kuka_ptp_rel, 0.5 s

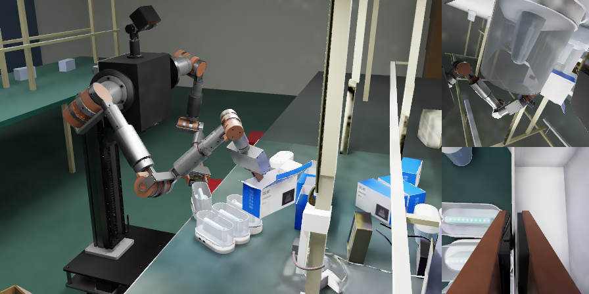R joints -50 67 89 -94 48 109 -32, 566 -237 252, 25 43 -87, 87 -49 0, 3. L joints -73 -81 151 -92 136 21 33, 232 -18 86, 53 -85 -4, 80 51 -32, 72. Camera 950 -1674 906, -32 88 -34, 94 34 0

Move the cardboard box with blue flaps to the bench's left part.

R: PTP_REL {A1 -0.68, A2 11.21, A3 -10.29, A4 -9.00, A5 -3.56, A6 3.04, A7 6.37}
R: GRIP(0.9)
L: PTP_REL {A1 -2.75, A2 2.18, A3 5.03, A4 0.31, A5 -8.13, A6 4.38, A7 -44.27}
